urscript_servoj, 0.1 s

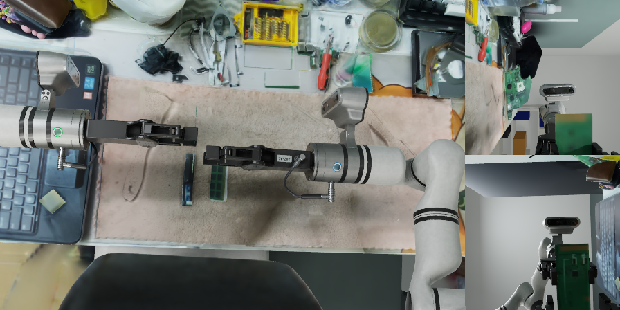R joints 11 111 -87 -63 -68 -97 164, 240 -28 208, 1 100 1, 0 1 -100, 58. L joints -18 -102 109 56 45 84 -154, 265 12 207, -1 -100 0, 0 0 100, 43. Camera 156 11 862, 13 -10 -99, 4 -99 10
servoj([0.1835, 1.9439, -1.5177, -1.0964, -1.1797, -1.6866, 2.8594]) # right
rq_move(20) # right
servoj([-0.3141, -1.7861, 1.9008, 0.9693, 0.7902, 1.4592, -2.6853]) # left
rq_move(82) # left

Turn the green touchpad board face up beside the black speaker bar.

servoj([0.1756, 1.9622, -1.5296, -1.1284, -1.1933, -1.6633, 2.8765]) # right
rq_move(16) # right
rq_move(126) # left
